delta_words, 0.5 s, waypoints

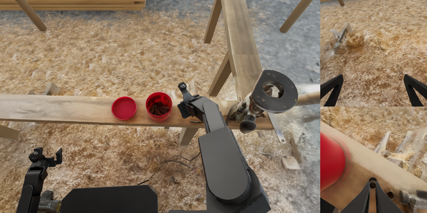R 92 696 315, -23 88 41, 88 1 48, 9. L -639 933 157, -13 56 82, 99 14 6, 99. Base. Camera 732, -2 91 41, 100 3 0

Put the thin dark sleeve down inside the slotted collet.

R down 1 near 2 tipnear 1 close 7 L right 0 B500500500
